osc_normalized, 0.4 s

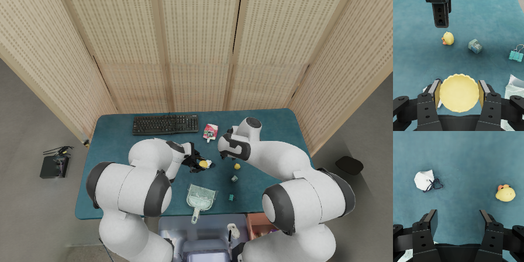R 463 -112 149, -1 20 -98, 8 -98 -20, 48. L 422 28 136, 8 -73 -67, -99 -10 0, 44. Camera -89 45 1193, 57 2 -82, 5 -100 1

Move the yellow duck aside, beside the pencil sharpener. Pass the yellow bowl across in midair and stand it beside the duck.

[-0.071, 0.286, 0.110, 0.132, 0.012, -0.003, -0.14, -0.001, -0.002, 0.002, -0.004, 0.001, -0.001, 0.91]
